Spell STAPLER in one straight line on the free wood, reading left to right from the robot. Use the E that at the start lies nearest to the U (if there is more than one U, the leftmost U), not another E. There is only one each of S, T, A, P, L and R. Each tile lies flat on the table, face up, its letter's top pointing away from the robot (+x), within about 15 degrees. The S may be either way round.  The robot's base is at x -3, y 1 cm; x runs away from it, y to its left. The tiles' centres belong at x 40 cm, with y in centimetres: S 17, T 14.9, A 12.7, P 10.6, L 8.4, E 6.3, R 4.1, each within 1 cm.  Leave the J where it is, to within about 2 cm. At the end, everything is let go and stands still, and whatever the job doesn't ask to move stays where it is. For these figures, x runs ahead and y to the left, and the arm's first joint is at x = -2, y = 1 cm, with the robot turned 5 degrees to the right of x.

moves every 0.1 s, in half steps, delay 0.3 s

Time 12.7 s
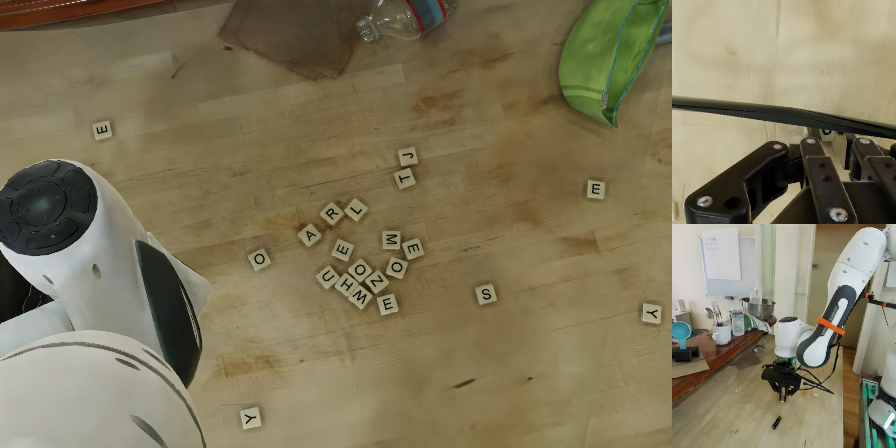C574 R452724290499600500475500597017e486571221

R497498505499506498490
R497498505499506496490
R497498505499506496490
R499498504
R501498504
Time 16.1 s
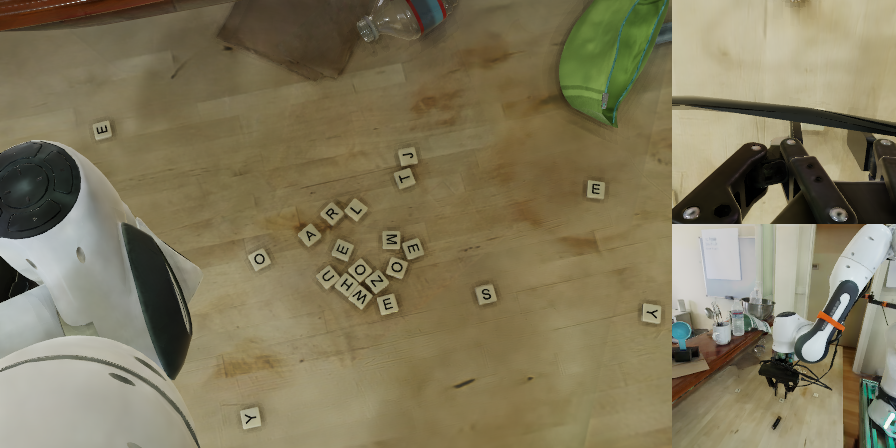C574 R451716292499600501473499596040e488570217

R575494524497482497489
R578500527497482497490
R586502533495482497500
R588502537495480497500
R584502540495482497500
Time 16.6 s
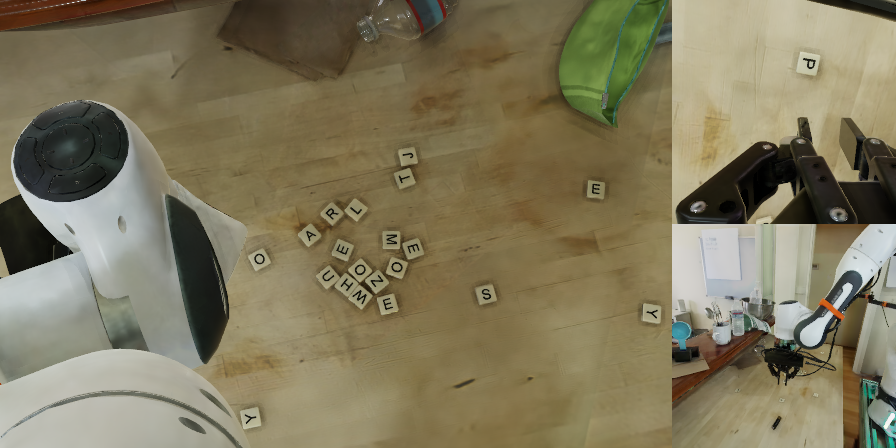C574 R463710297499600502461498592028e492568212

R584504544497480499500
R584506546495480497500
R580510546495480497500
R582512547495480497500
R583512549495480497500
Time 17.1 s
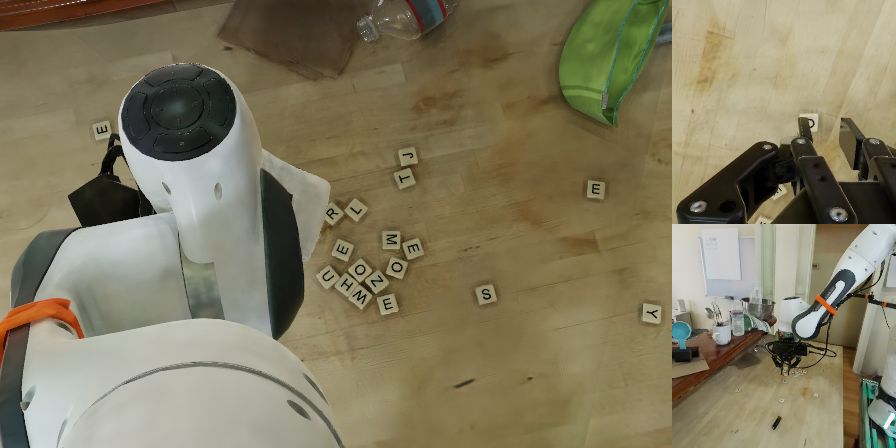C574 R479709304499600502450498587028e495568214

R581514548495482497500
R583520549493482498500
R581528548493482498500
R576532547493482498500
R556530537495486497500
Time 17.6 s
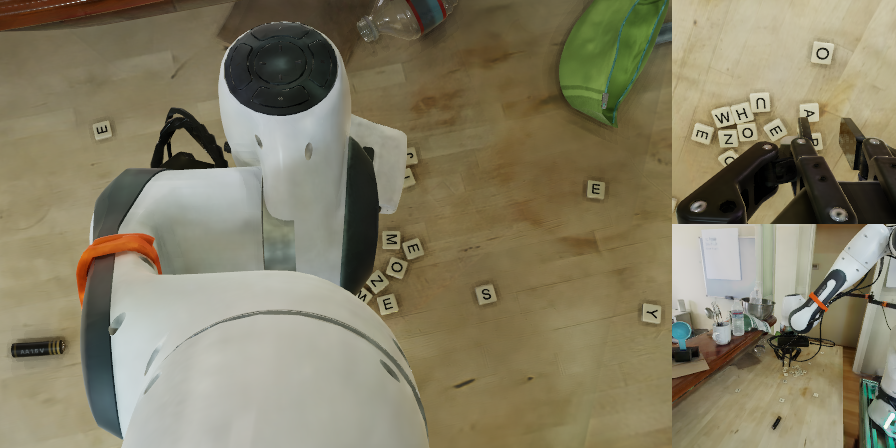C574 R495709312499600502440498580028e497570219

R539540529495486497500
R526546521496484499500
R521548519496484499500
R519548519497486499500
R515538520499492498500
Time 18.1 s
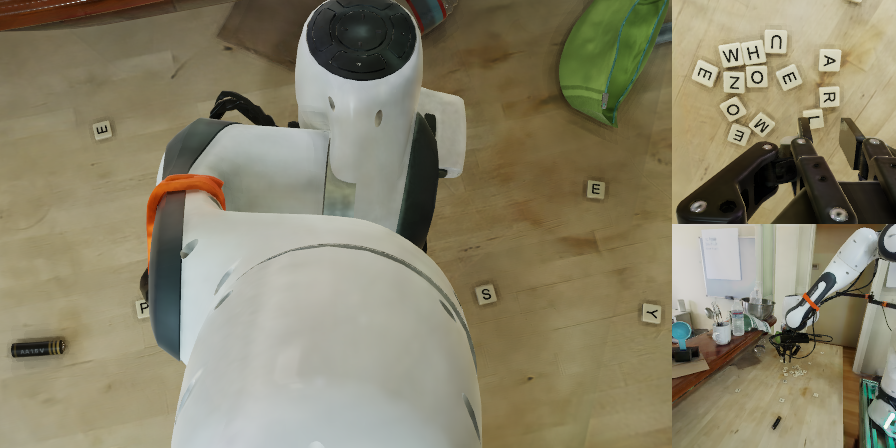C574 R504713316499600500432499574028e498572225

R511534520499490498500
R506532519501488497500
R506534517501486497500
R505536515501486497500
R502534514501490497500
